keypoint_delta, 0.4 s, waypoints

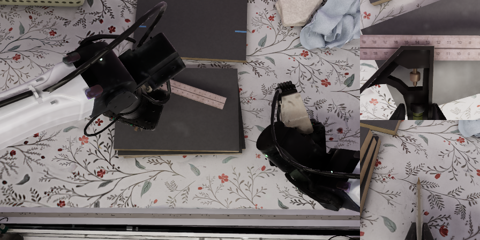R 193 839 253, -5 73 68, 98 -9 17, 7. L -80 768 261, 7 98 19, 94 0 -34, 28. Camera 875, -1 95 30, 100 1 0

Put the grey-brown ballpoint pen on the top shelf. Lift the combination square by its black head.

R490467506491486511477491509 L568498510458498529507498495
